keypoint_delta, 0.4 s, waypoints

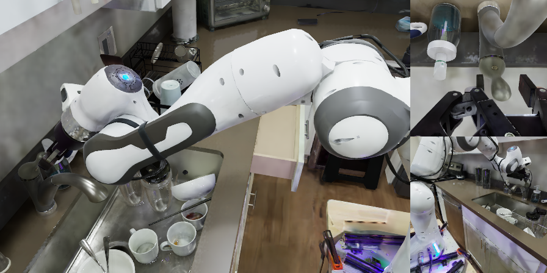R -372 546 579, -67 73 16, -23 0 -97, 47. Camera 764, 0 64 77, 100 0 0

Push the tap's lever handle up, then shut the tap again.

R485505503495496496497496505
